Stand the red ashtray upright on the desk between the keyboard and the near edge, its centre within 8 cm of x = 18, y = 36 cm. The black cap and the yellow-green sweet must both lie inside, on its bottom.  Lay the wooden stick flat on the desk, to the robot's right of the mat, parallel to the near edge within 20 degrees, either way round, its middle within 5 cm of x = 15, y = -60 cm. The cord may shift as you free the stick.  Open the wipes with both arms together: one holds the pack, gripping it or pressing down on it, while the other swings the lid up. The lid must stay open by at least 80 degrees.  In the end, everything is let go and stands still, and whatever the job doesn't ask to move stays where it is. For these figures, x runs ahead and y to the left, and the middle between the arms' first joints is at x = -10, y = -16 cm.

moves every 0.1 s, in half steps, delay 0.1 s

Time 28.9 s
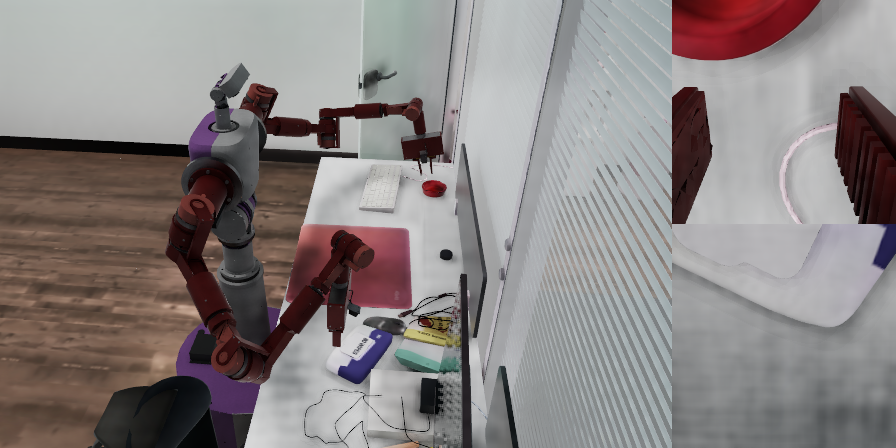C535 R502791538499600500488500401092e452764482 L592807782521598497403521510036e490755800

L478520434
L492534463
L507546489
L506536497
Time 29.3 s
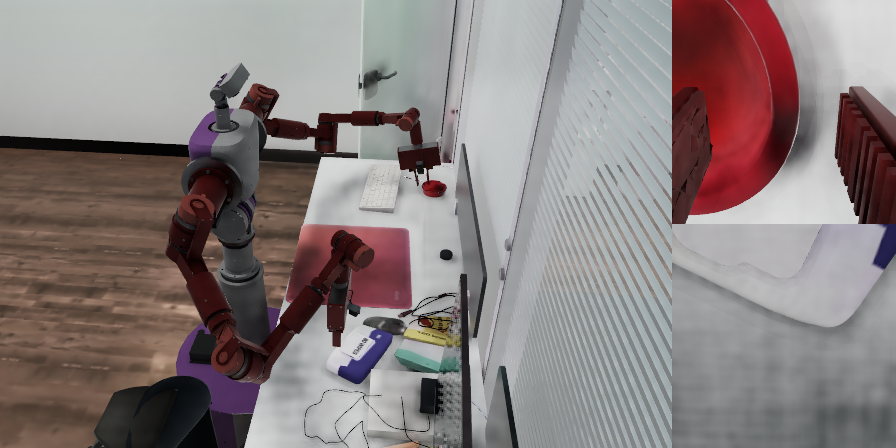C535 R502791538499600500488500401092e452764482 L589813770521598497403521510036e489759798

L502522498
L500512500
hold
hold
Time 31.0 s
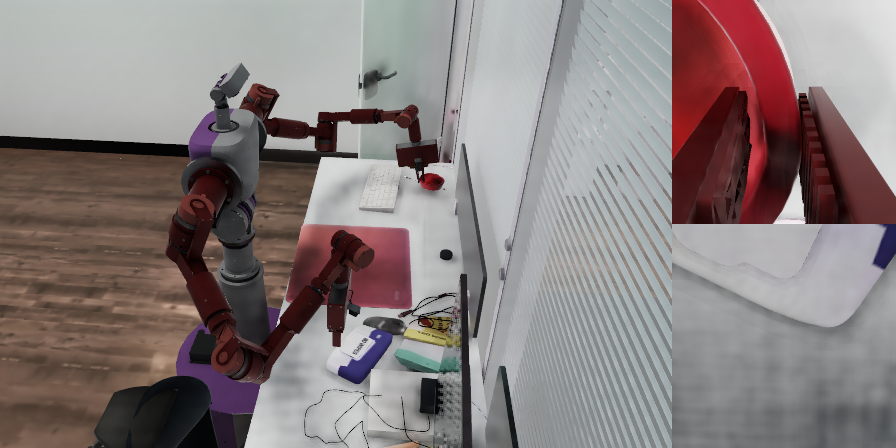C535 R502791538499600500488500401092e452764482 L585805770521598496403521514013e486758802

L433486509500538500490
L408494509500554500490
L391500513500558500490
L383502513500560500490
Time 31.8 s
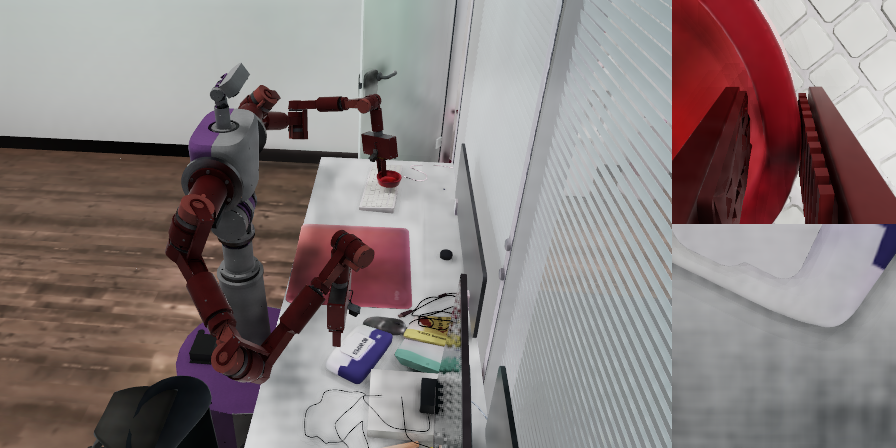C535 R502791538499600500488500401092e452764482 L540803774511597480448523583013e452752825

L379504514500560500490
L379504512500560500490
L401508512500554502490
L421510510500548502490
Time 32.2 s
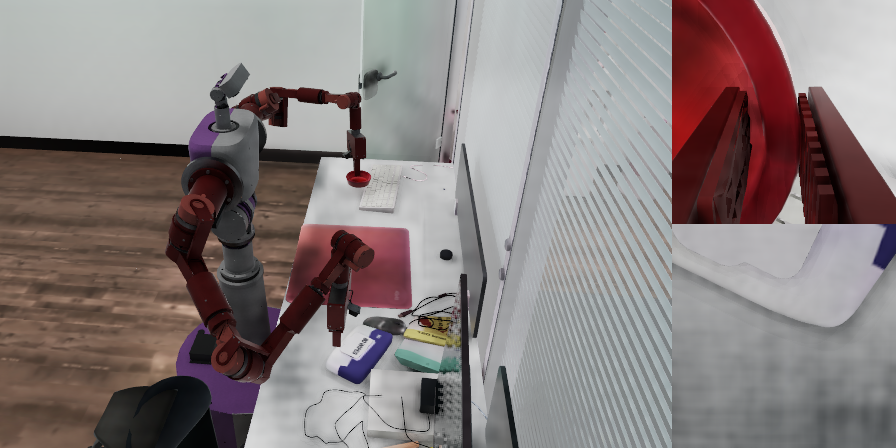C535 R502791538499600500488500401092e452764482 L518804776502597477486523596013e436742832

L442522506500528500490
L458536506500510500490
L476546504e482494502
L492554503e496522496
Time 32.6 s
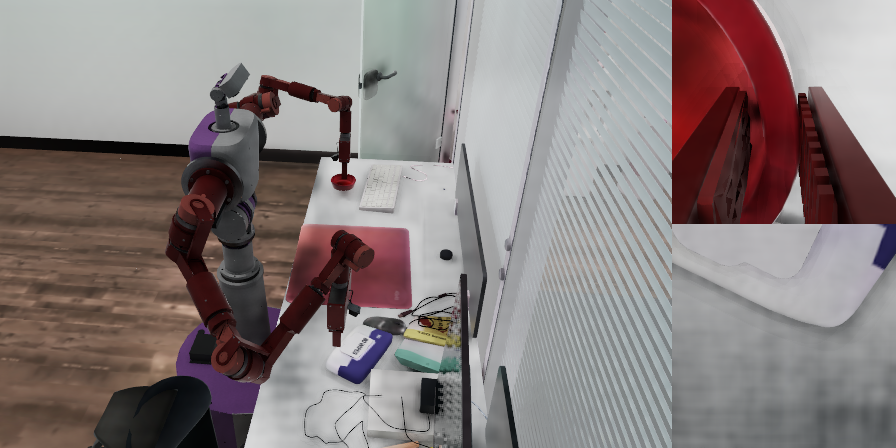C535 R502791538499600500488500401092e452764482 L507809777499597476504524597013e427733835

L498542498
L498524498
L500510498
hold
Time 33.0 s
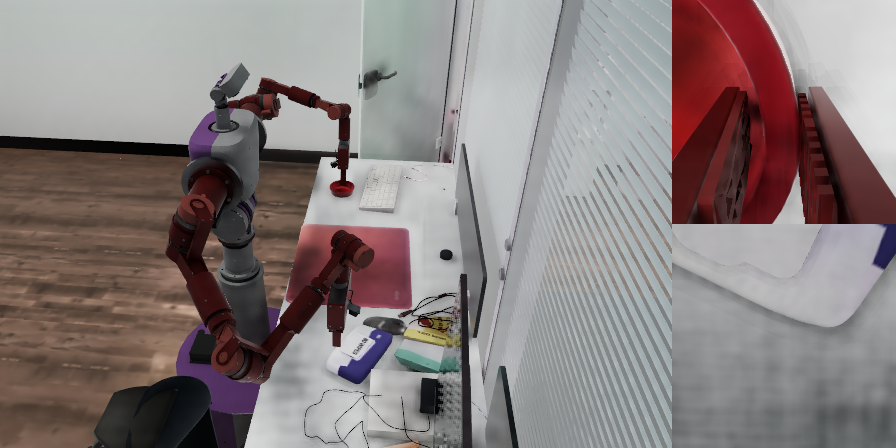C535 R502791538499600500488500401092e452764482 L507817777498597476504524597013e426736834

hold
hold
L500500500500502500516
L500500500500500500516
L500500500500500500506
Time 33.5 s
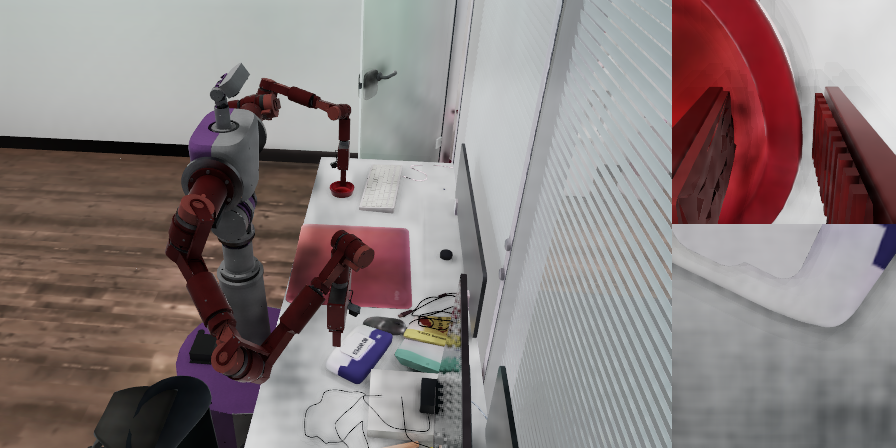C535 R502791538499600500488500401092e452764482 L507817777498597476505524597028e426736834

hold
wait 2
R499504506500504496495 L500490502
R499508514497508494495 L501480506
R503518532495518488483 L501460510
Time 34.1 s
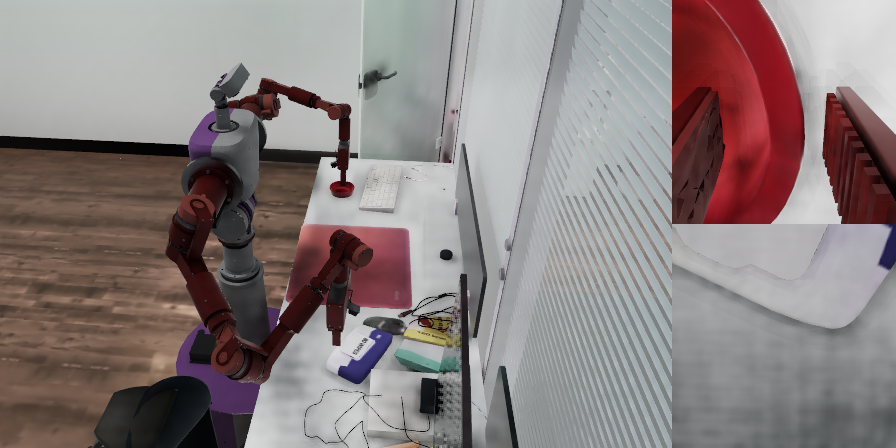C535 R503792539501600499485500401089e452765484 L507815777498597476505524597028e426735834

R504524546492524481484 L501444514
R504532562490530475472 L501456512
R505538574489538469475e528548558 L501472508
R504534566491532473476e528546562 L500486504e502512498
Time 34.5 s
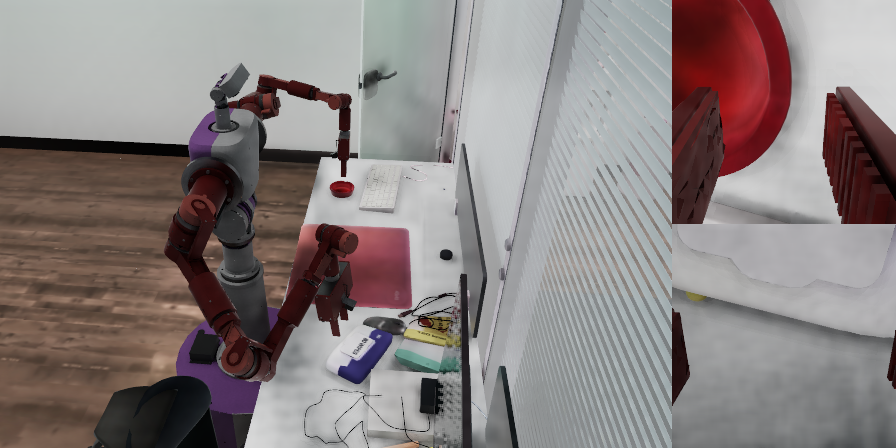C535 R504798552519598489460498408053e456770490 L507806779498597476504524597028e426733835

R501530556492526479482 Le502516498
R502520538495518486489
R500510524497508492492
R501504510498504496500
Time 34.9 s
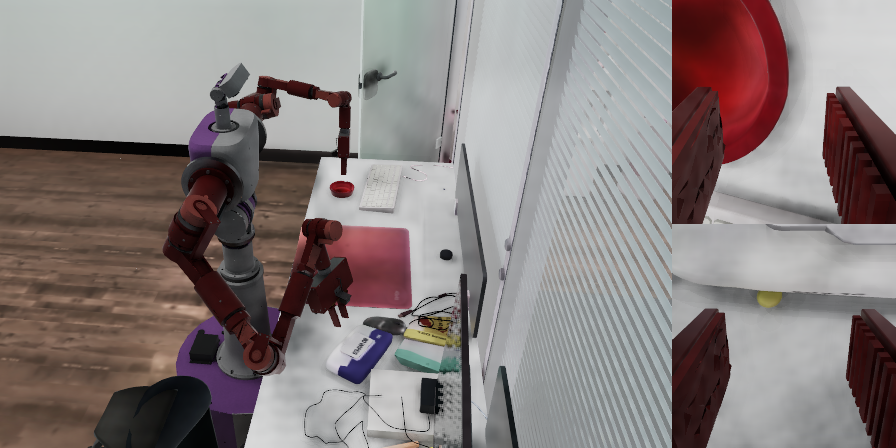C535 R504802560528594483448500415033e460776499 L507805780499597476505524597028e425734835

hold
hold
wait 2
R500508500502502504500
R500516502505502508500
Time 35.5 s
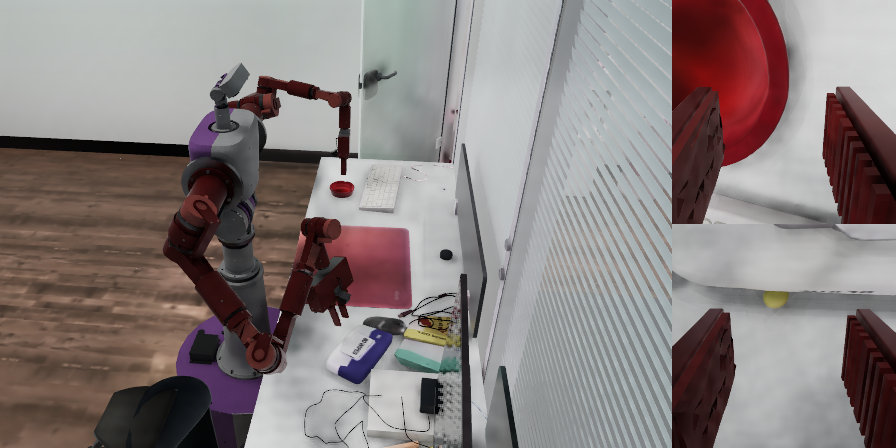C535 R505803560528594482447499415031e461777500 L507805780499597476505524597028e425734835

R502534504512502517495
R504548504516502525495
R502544504514502523500
R500536504514502521500
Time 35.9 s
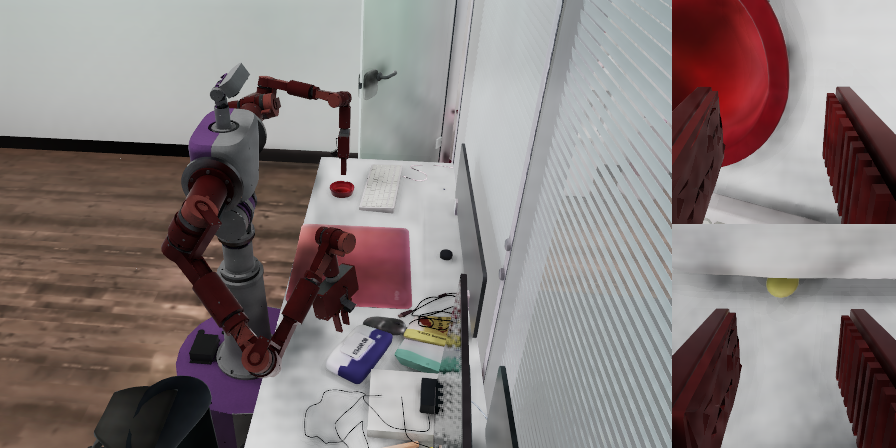C535 R505811561515598489445500417028e457779499 L507805780499597476505524597028e425734835

R502532500507502511500
R504532498
R502526500
R500518500
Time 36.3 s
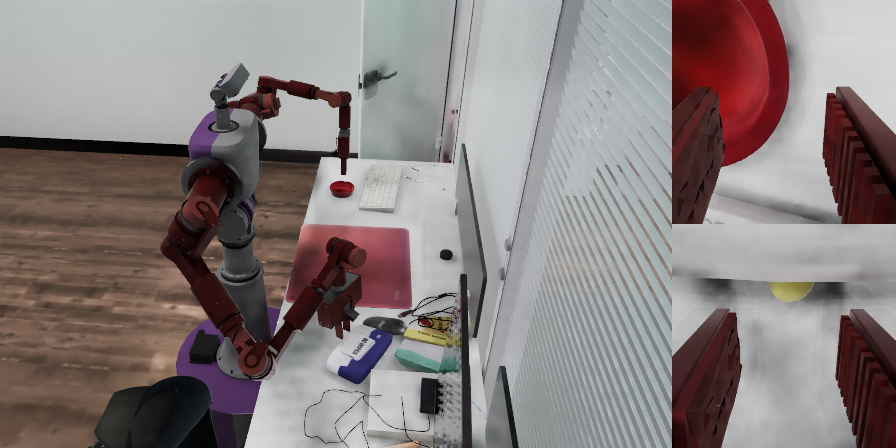C535 R506818562508600494444500417028e455781499 L507805780499597476505524597028e425734835

R500510500
hold
hold
hold
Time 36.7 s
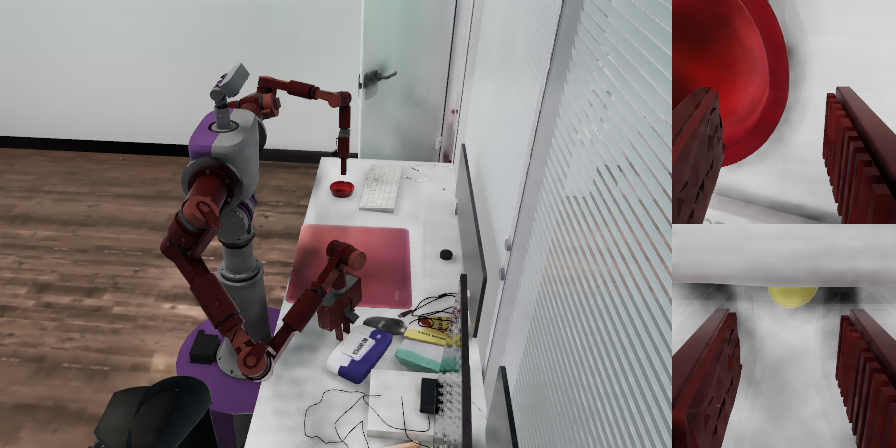C535 R506819562508600494444500417028e454781498 L507805780499597476505524597028e425734835

R506500495
R509502491
R511502491
R511502491
R508502495500500500480
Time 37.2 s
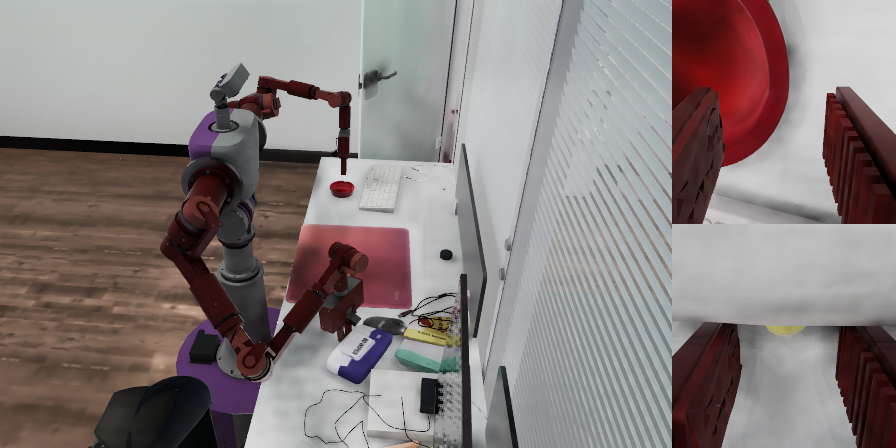C535 R507820560508600494444500417028e453781498 L507805780499597476505524597028e425734835

R502500500500500500480
R500500500500500500495
hold
hold
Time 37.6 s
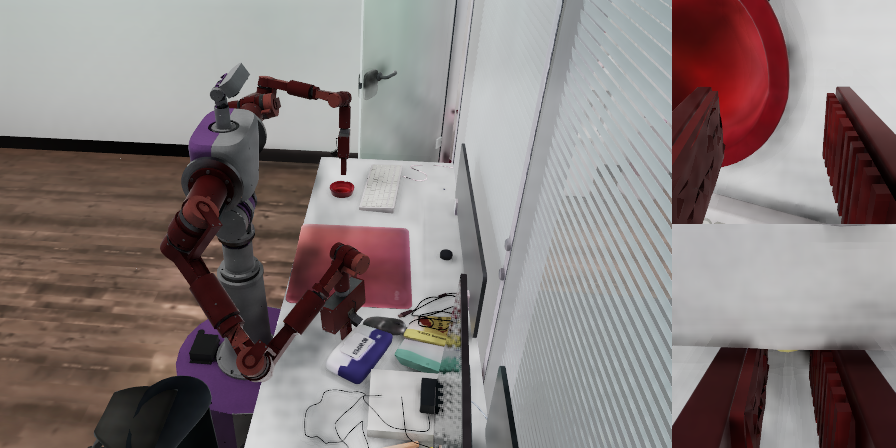C535 R508820560508600495444500417012e454781498 L507805780499597476505524597028e425734835

hold
R491496507500500500506
R481492514
R490484541
R502478566
R503486576
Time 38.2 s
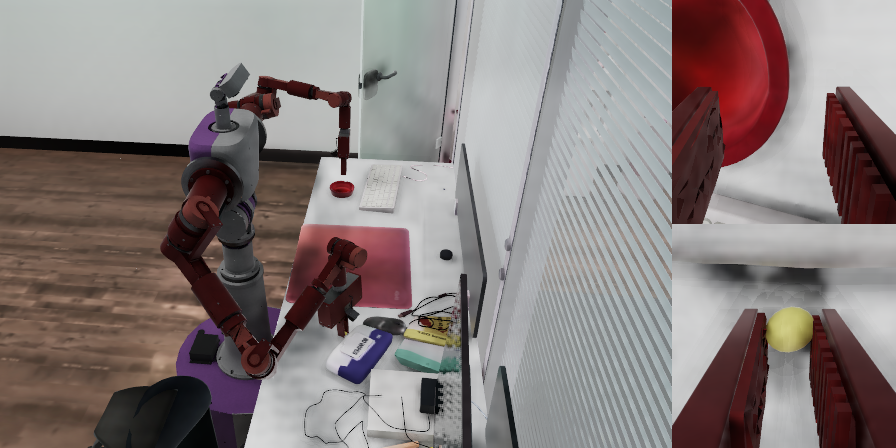C535 R506817568508600494444500417012e458782503 L507805780499597476505524597028e425734835

R500498578
R499506554
R501510530
R501514512
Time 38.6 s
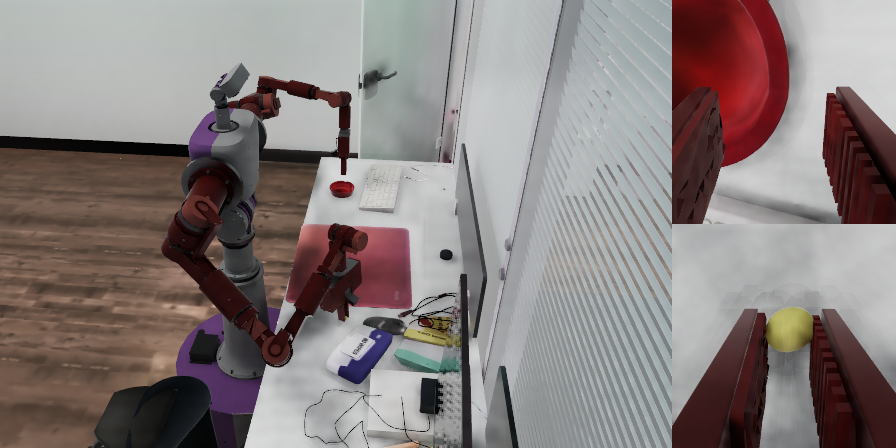C535 R506817579508600494445499417012e464784512 L507805780499597476505524597028e425734835

R498518504
R498510500
hold
hold
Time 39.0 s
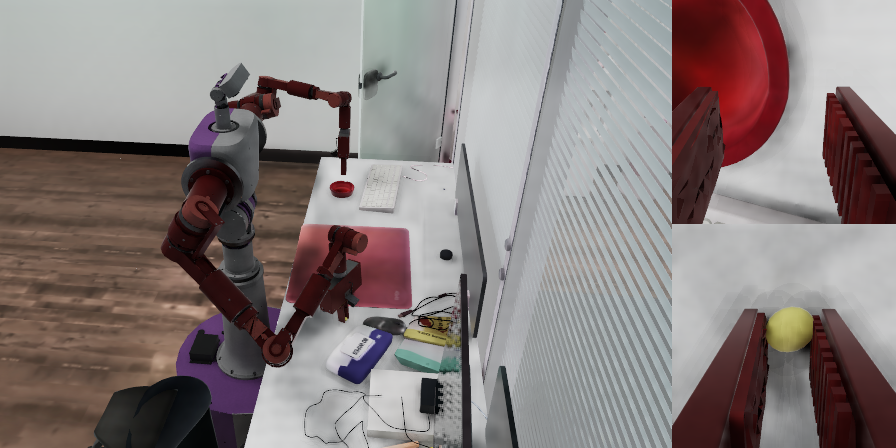C535 R506820580508600494445500417012e464784513 L507805780499597476505524597028e425734835

hold
R500500500500500500514
R500500502500500500510
hold
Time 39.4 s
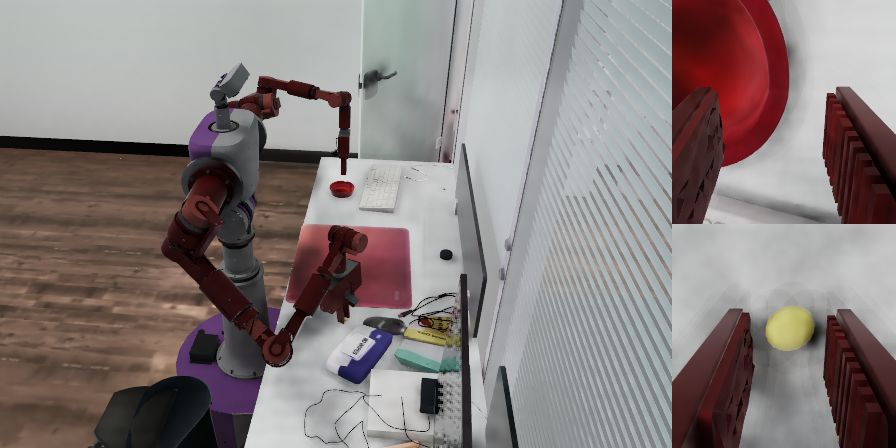C535 R506820580508600494445500417023e464784513 L507805780499597476505524597028e426734835

hold
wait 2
R502488498 L505496487500498502500
R502476496 L510494477498494504500
R501456492 L523486452496490504500
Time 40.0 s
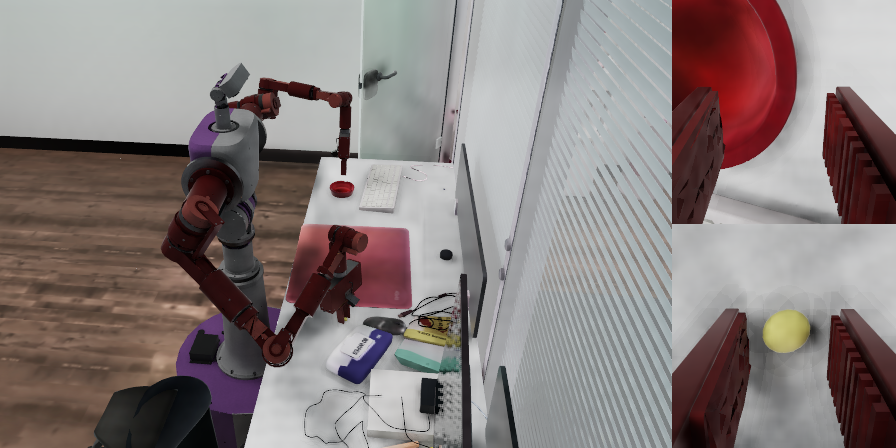C535 R506818579508599494444499417023e464784513 L507804778497597476503524597028e428737834

R503438488 L529480431497486506500
R504450483502508500500 L541470408495482509493
R504468480502516498500 L548466393493480509493
R505476469502532498505 L551464387493480509494
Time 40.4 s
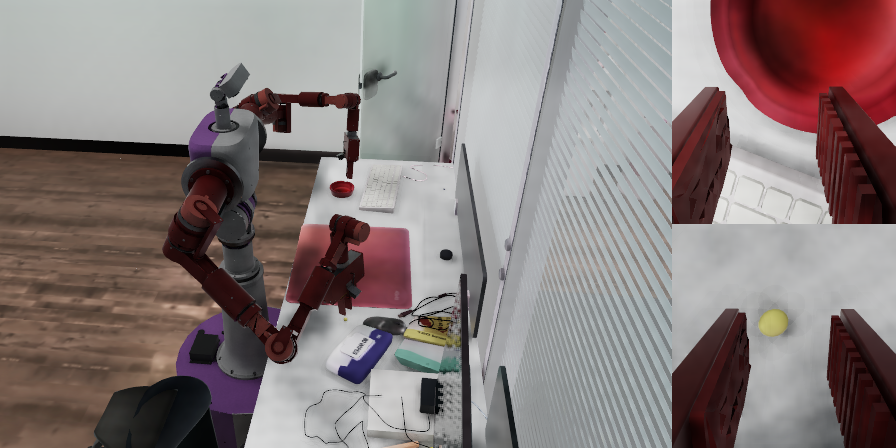C535 R507807576508599494440500420023e467780512 L515799759494596472486527595023e447753826

R506478459504544498505e490490475 L549466387493478511500e616556432
R507480449506552495507e482490464 L545468383493478511495e607546427
R508480439506558495506 L539470380493480511500
R508480437506558495508 L532474378493482509495
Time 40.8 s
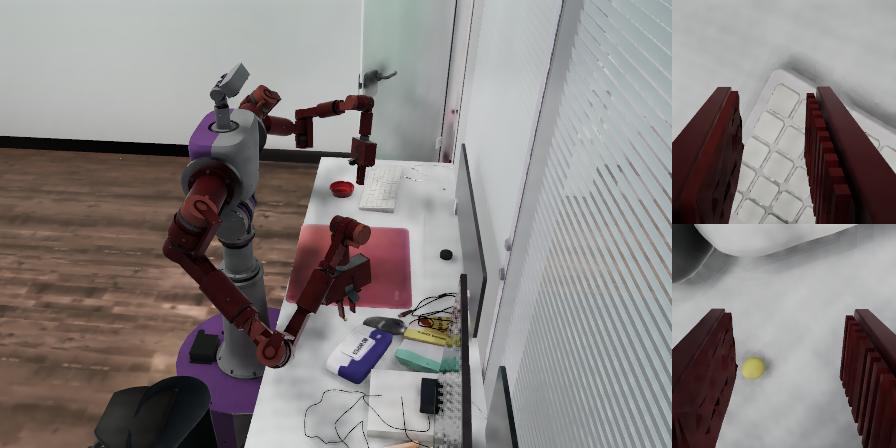C535 R509802566509599495414505450032e464779507 L525793734491594466467529590016e469763811

R506482437506558495506 L526478379493482509500
R508482437506558495507e478486462 L520482377495482511500
R508480437506558495506e480480458 L516484376495482511500
R508478437504558496507 L512486374493480511500
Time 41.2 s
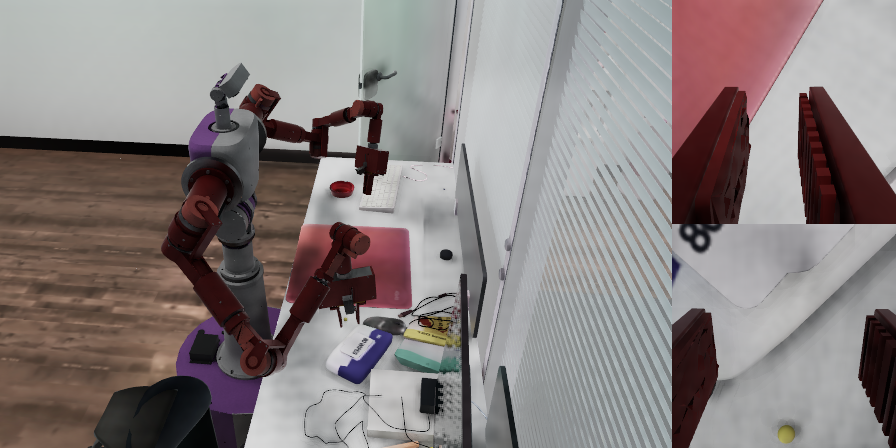C535 R510799553510599495401510488043e459779501 L529789711489592462453529583013e484766798

R508480437504558498506 L508488375493476511500e550520415
R507486447504548498506 L504490375493476513500e544520413
R506488455504540498500e483480466 L502494373493478513500
R503490472504528498500e487474465 L498496374493478511495
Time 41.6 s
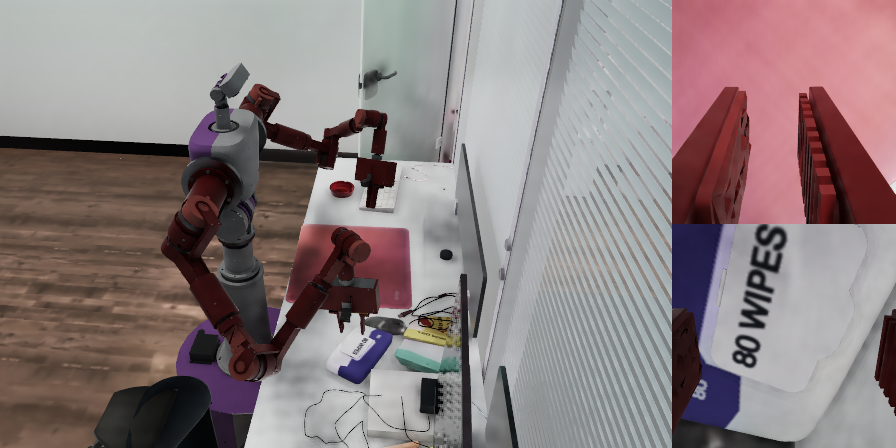C535 R512795540510599494406512532053e456777496 L530787681488588454433527570013e495769778

R502492482502516498500 L496496374493480511495
R501498492500508500500 L494498374493480511500
L492498374495480511500
L490498374495480511500
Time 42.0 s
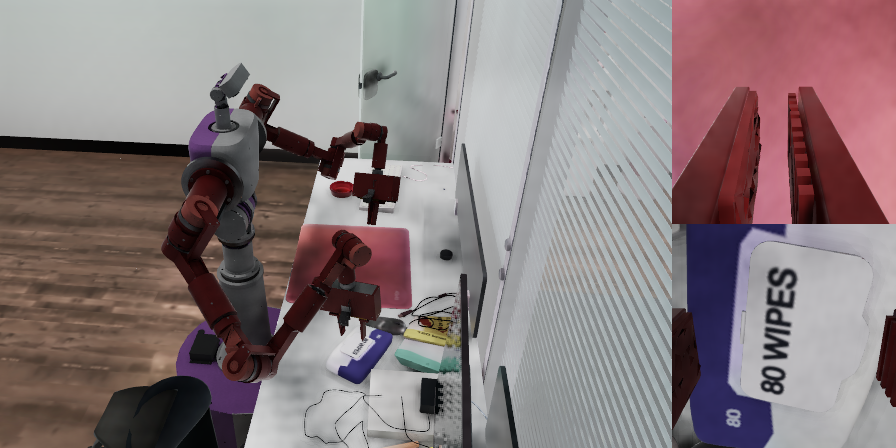C535 R512794538510599494409512539053e454774492 L529787654489585449420523556007e501770760

Re497488486 L488500375495480511500
Re496486484 L488500377495482511500
L488500375493482511500
L488500375493480511500e495504404
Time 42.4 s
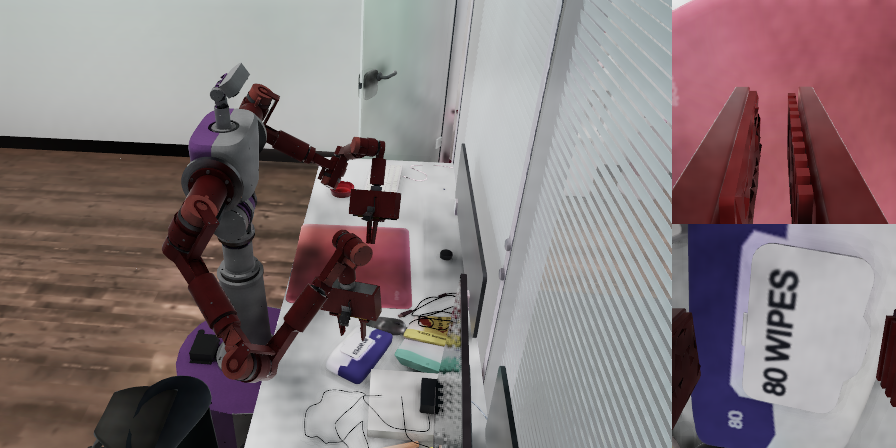C535 R512794538510599493409512539053e454773491 L528787630490582444412519543007e503770744

L488500375495480511500e493498404
L488498375495480511500
L488500375495480511500
L488500375495482511500
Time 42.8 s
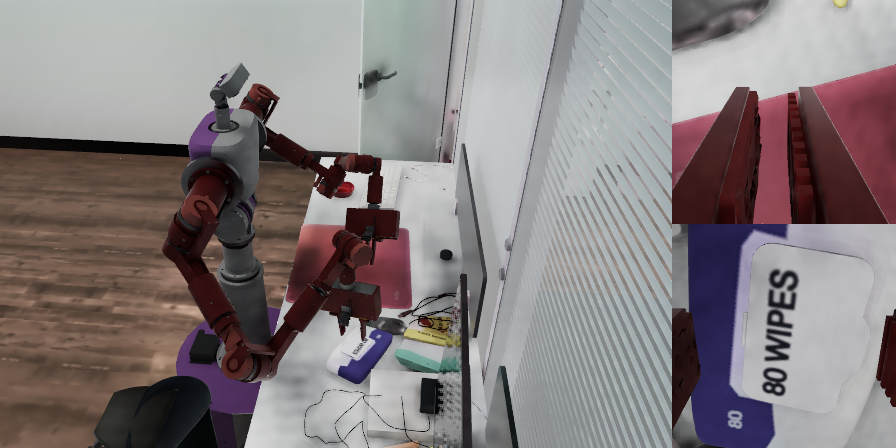C535 R512794538510599493409512539053e454773491 L526787603493579439405512527007e502769724

L488500375493482511500e496464422
L488498377493480511500e499456426
Re497492490 L490498378495480509500
Re497492490 L490498394497484506493
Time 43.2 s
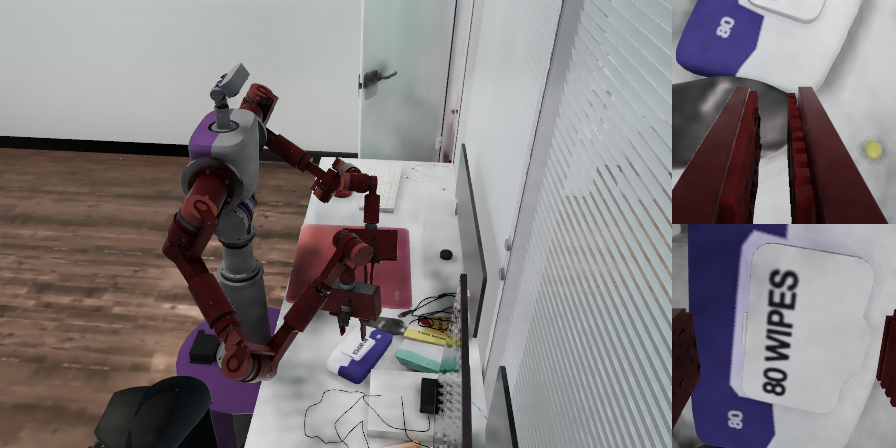C535 R512794538510599493409512539053e454772491 L524787576496576435401505511007e501762707

L489498411497486506493e505436447
L492498438497490506500e522430478
L501498468
L501498486
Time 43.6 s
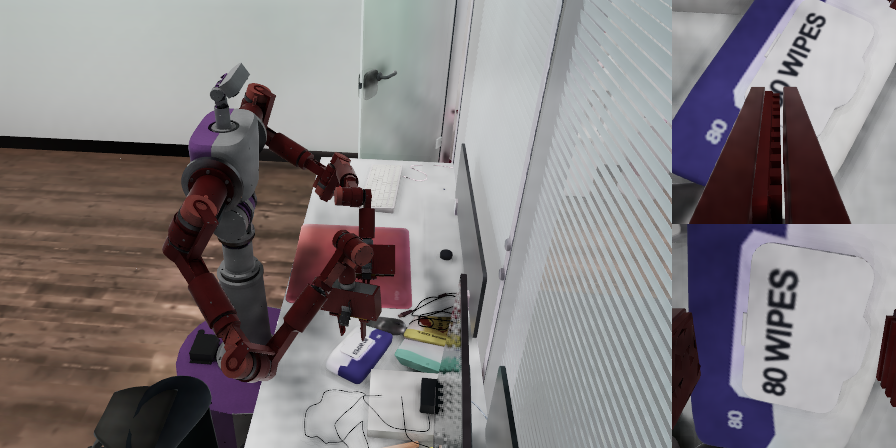C535 R512794538510599493409512539053e454771490 L523787559499574433400500502000e501751696

hold
hold
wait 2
R499506506497500494500 L502514498
R499512512493500491500 L502528496
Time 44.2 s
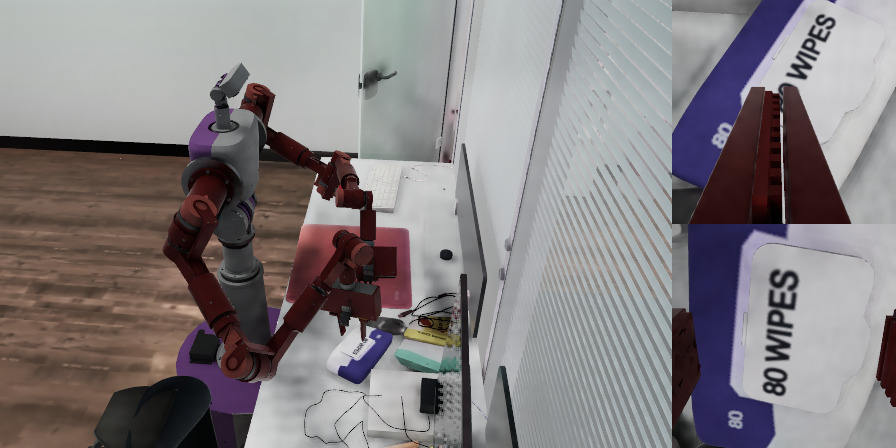C535 R512794538511599493409513539053e454772490 L523788558499574433400500502000e501749696

R499528526486500481500 L501556492
R500540538483500471500 L501582490e492514497
R499538534486498477500 L501580492
R498532524488498483500e486538525 L501568492
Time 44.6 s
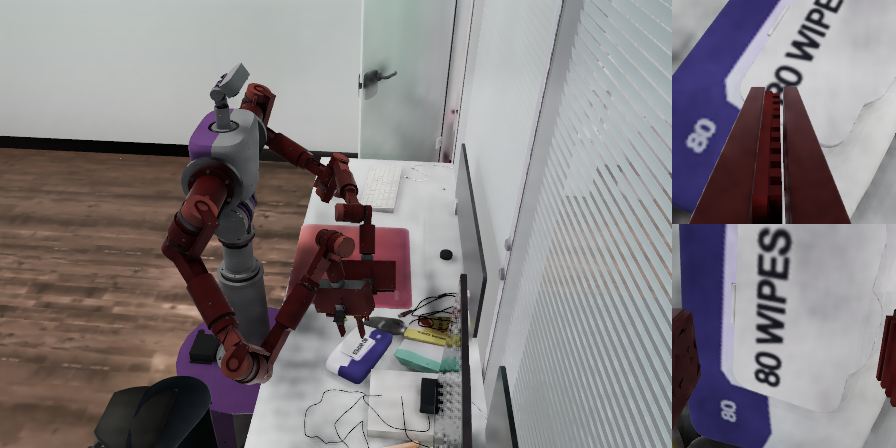C535 R512801544528594482413532537053e451776491 L523802556499574433400500502000e500751695

R499528512493500491500e482540526 L500548496
R497528506 L500528500
R498524502 L500518502
R500520500 L501516506
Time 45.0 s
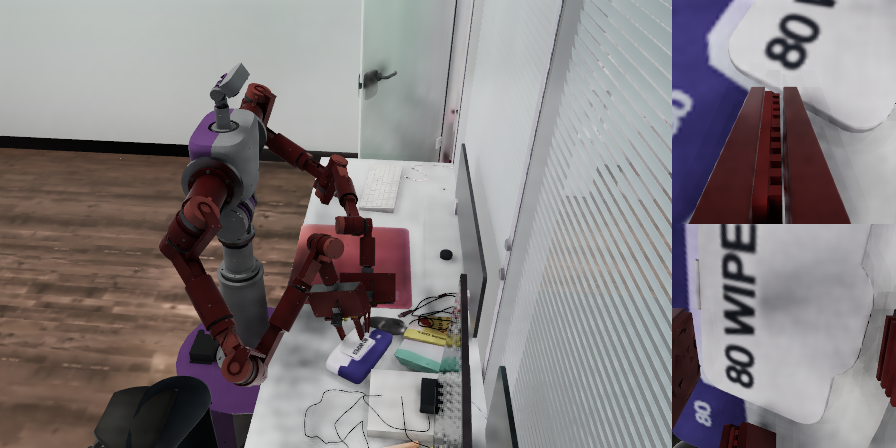C535 R512806547532593480415538536053e448781494 L523810555499574433400500502000e499752694

R500512500e491514509 L500508504e509490507
Re495512511 Le508486503
hold
hold
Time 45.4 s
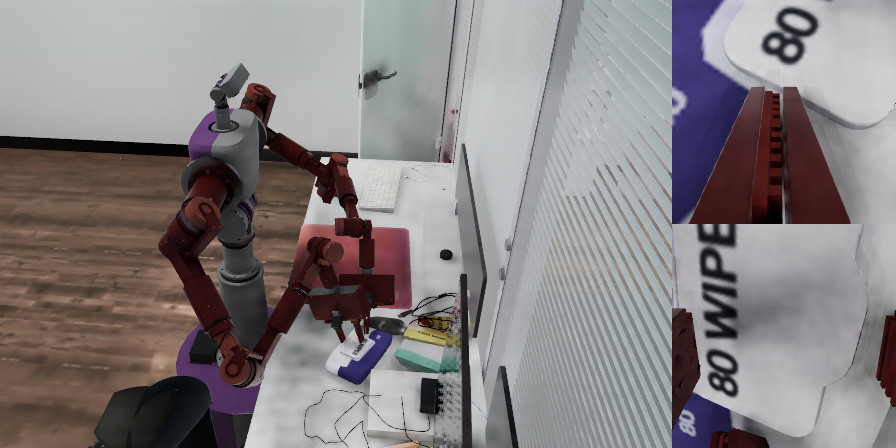C535 R512808547532592480415538536053e447782495 L522810555499574432400501502000e500752694

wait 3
R503502494
R509504489
R509502489
R509498493
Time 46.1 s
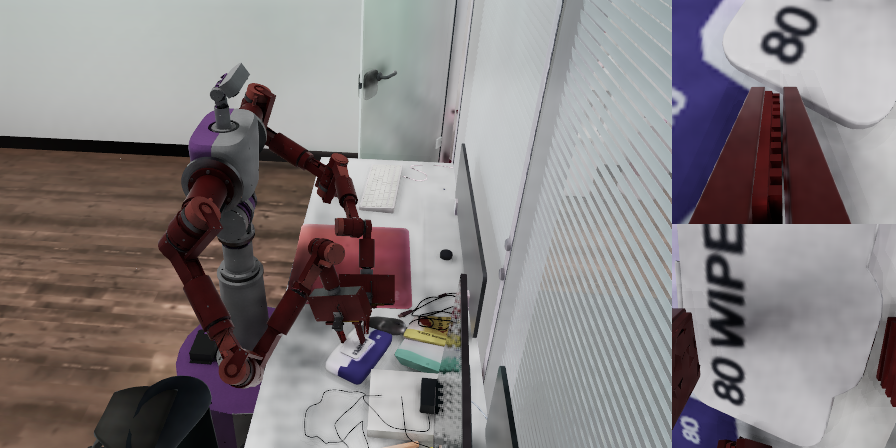C535 R513809545532593480414537536053e446782495 L522810555499574432400501502000e500752694

R510490495e503508512
R506484495e507508513
R510476495
R511472493
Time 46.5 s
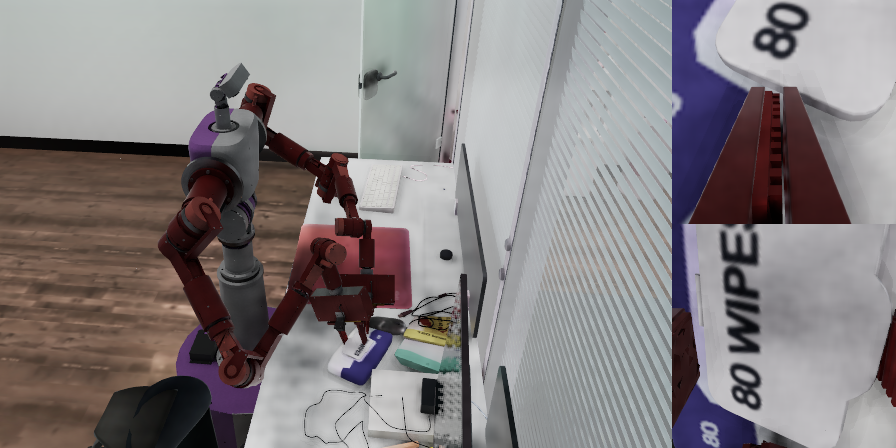C535 R514806544531593480414537536053e447783496 L522810555499574432400501502000e500752695

R517468488
R523466486
R529470483
R532474481
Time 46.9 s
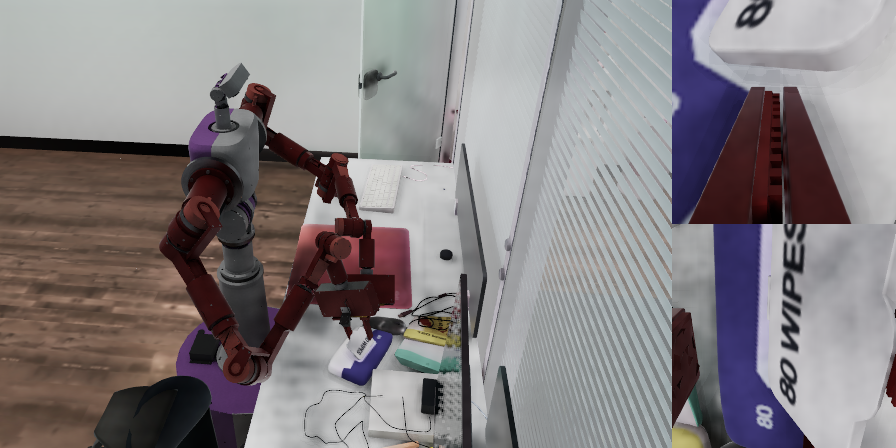C535 R519799541532593480414537536053e452779495 L522810555499574433400501502000e500752694

R534482479
R536490476
R532496479
R527498483
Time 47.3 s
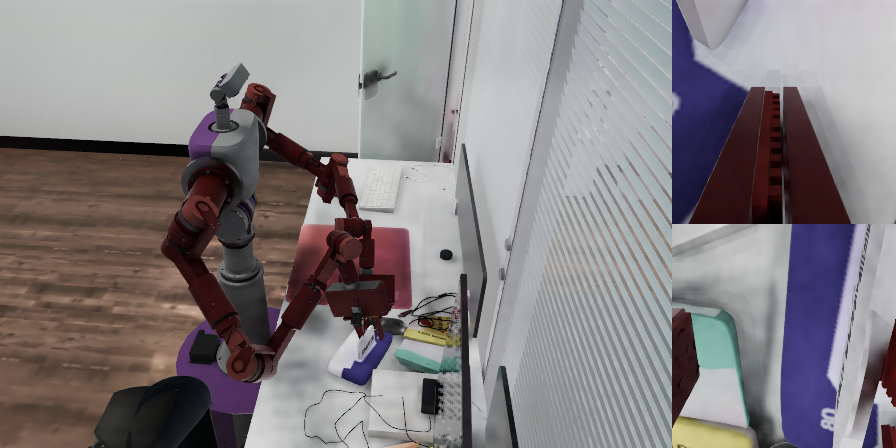C535 R527796537532593480414537536053e455777495 L522810555499574433400501502000e500752694

R511490493
R498484500
R487470509
R481456514
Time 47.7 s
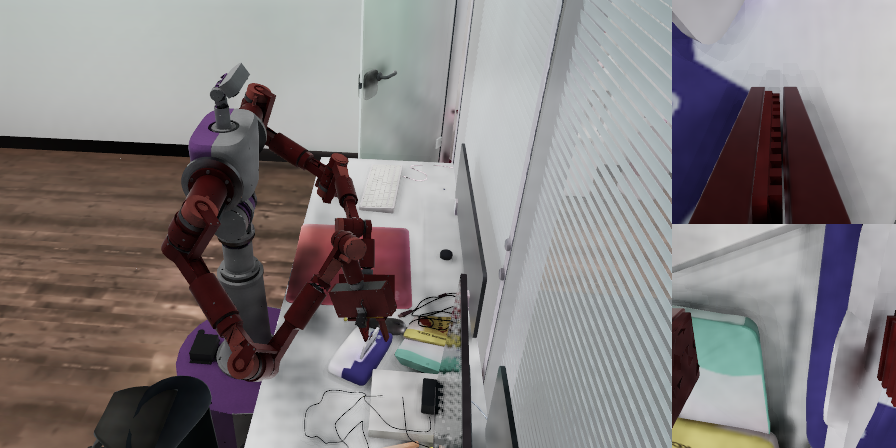C535 R527793536532593479414537536053e457775495 L522810555499574433400501502000e500752694

R481458514
R481464514
R491480507
R498494502
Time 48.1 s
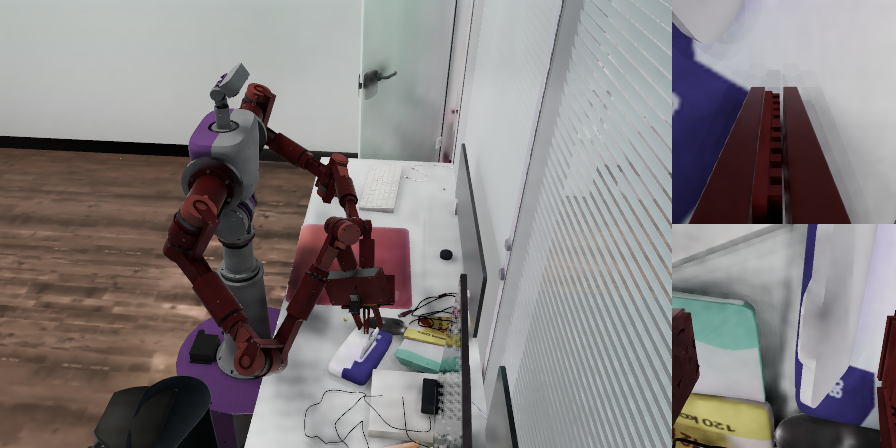C535 R524786538532592479414538536053e460773496 L522810555499574433400501502000e500752695

hold
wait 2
R500500498500494502500 L502490504
R500500496500490504500 L501480506
R499500494499478506500 L501456514
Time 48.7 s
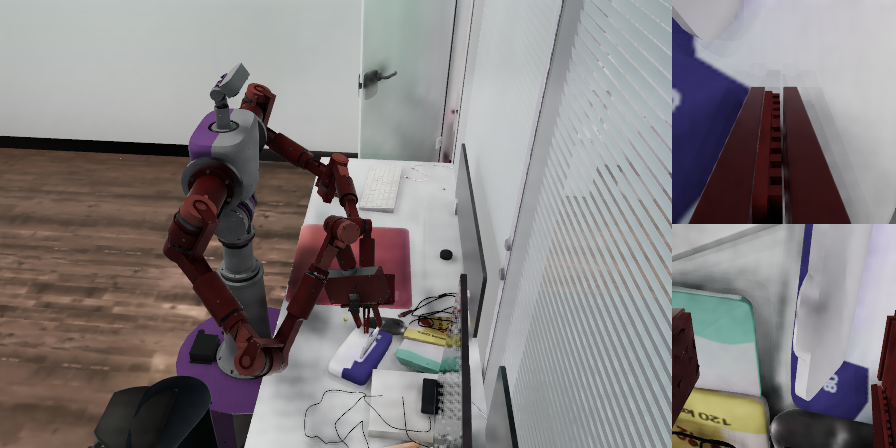C535 R523786538531593481413536533053e460773495 L522810556499574433400500502000e501750696

R497500492497466508500 L502436520
R497498486497456510500 L495450529506498499514e531456525
R496498484497448512500 L483470536512496501507e528454521
R496498484495446513500 L467496551524494500508
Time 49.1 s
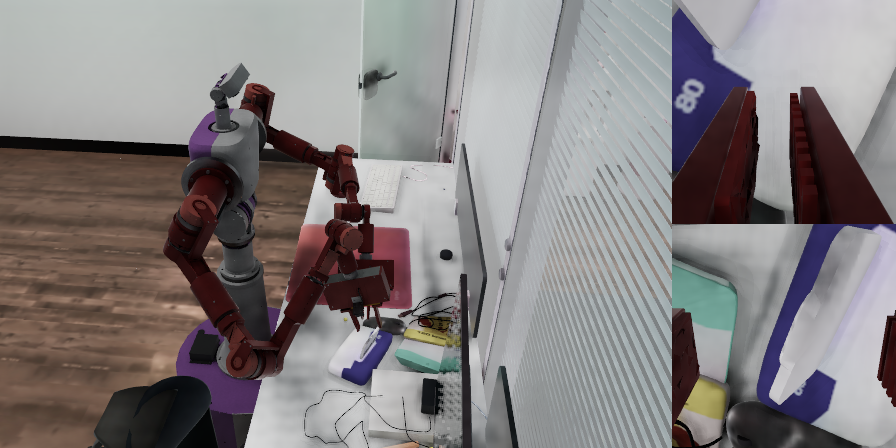C535 R523785536529595489404529500053e457770491 L520800562499577437400499500007e506744700

R496498482495446513500 L450518565534492499510
R496498482497446514500 L450520563532494499513
R496498482495446515500 L453518559530494499510
R496498482495446513500 L468514539520494500506
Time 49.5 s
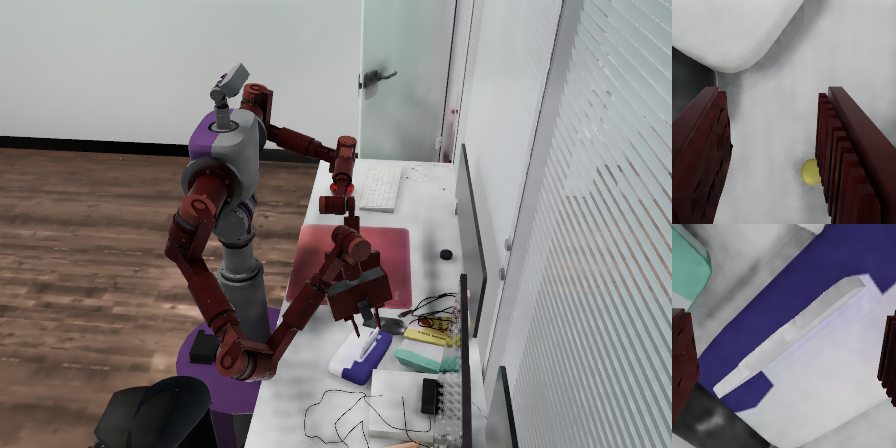C535 R522785533522597496409519463053e455766486 L512804575502589455400500494025e508738700

R496498484497446514500 L480506522510498501500
R496496484497446514500e510492501 L491502511
R496496484495444513500e513494505 Le502484498
R496498484495446515495 Le502482498
